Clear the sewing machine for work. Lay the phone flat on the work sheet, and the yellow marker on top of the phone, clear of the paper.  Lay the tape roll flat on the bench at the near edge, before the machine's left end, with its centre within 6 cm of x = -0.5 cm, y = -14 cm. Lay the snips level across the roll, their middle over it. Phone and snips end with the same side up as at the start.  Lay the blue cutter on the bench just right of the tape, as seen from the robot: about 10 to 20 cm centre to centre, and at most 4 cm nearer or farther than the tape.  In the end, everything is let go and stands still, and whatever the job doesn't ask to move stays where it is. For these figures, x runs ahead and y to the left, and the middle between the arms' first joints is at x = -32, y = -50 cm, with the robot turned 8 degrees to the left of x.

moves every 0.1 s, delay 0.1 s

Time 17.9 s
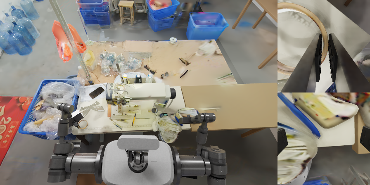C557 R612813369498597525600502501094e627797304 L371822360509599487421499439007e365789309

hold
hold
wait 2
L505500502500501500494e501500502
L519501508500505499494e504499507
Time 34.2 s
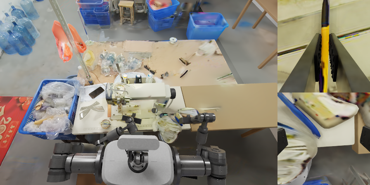C557 R612813369498597525600502501094e627797304 L495828383509591541598500478008e432794315

L491481488497501502493
L483477476494503503493
L477473469493504503493
L474469466493503503493
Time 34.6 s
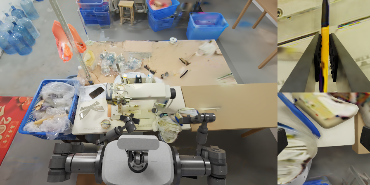C557 R612813369498597525600502501094e627797304 L490820377507593536597502476008e433793316

L476472468493503503493
L479475471493503503493
L488486484496502502493
L498496497
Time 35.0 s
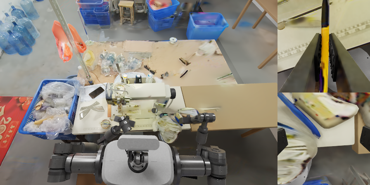C557 R612813369498597525600502501094e627797304 L480808364504596526596504472008e436792317

hold
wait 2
L489503503499500502493e495501502
L459510513498499507493e478503507
L422515524496497512493e458504513
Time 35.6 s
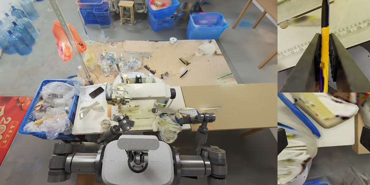C557 R612813369498597525600502501094e627797304 L476809365502597525596506471008e433792318

L392514530495495515493e442503517
L375506529495493516493e432499517
L371495523495492515493e431494516
L382486516496492512493e436490513
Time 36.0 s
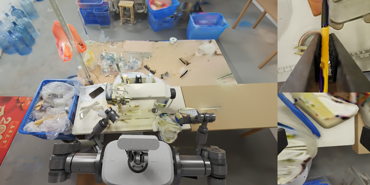C557 R612813369498597525600502501094e627797304 L431814377479596518594525477008e411792324

L407483509497493509493e449489509
L443487504498496505493e469492505
L478494501e488497502
L496499500
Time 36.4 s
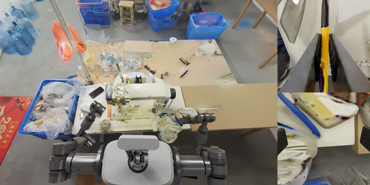C557 R612813369498597525600502501094e627797304 L398808381468594512592534483008e393789328

hold
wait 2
L500501505e500499501
L500502516500502499493e500496505
L499504531500505498493e499492510
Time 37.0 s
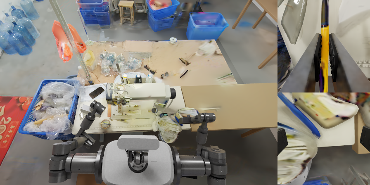C557 R612813369498597525600502501094e627797304 L398809384468594512592534481008e393787330

L498506546500507496493e499488515
L497508557500509494493e500485519
L495509564501509492493e500482522
L494510568502509490493e500479523
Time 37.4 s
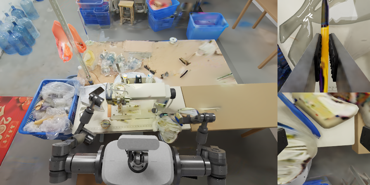C557 R612813369498597525600502501094e627797304 L396812403476596515592528471008e392783336

L494510570503510489493e500477524
L495510568505510487493e501476523
L497509565507509486493e501476522
L499507560508508486493e501476521
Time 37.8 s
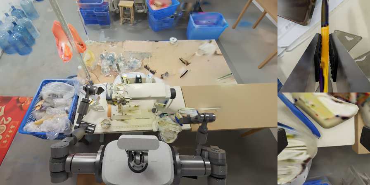C557 R612813369498597525600502501094e627797304 L394817432495597522590514458008e392773345

L501504554508507487493e502477519
L502502546508505488493e502479516
L504500537508503490493e502483512
L504499527506502492493e501488508
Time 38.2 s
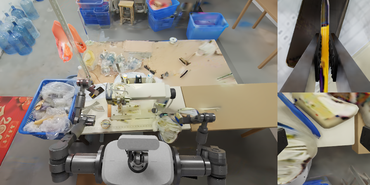C557 R612813369498597525600502501094e627797304 L394819453515593532586503450008e393765352

L503499515504501495493e501492505
L501499506e501498501
hold
hold
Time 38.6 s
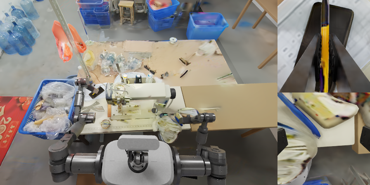C557 R612813369498597525600502501094e627797304 L395819459521591537586500449008e394762354

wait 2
L499504500500498501493
L497508500500496501493
L497509499
L498509499
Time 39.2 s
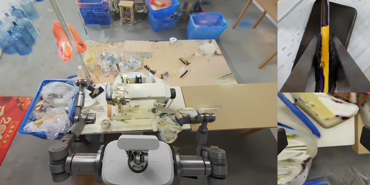C557 R612813369498597525600502501094e627797304 L395821459520591537587501451008e394763354

L498509499
L497510499
L498506499499500500523
L499502499499500500523
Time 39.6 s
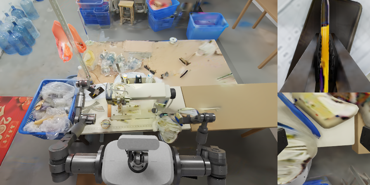C557 R612813369498597525600502501094e627797304 L395825458520591537587501452019e394764353

L500500500500500500511
hold
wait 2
L500493500
L500486500
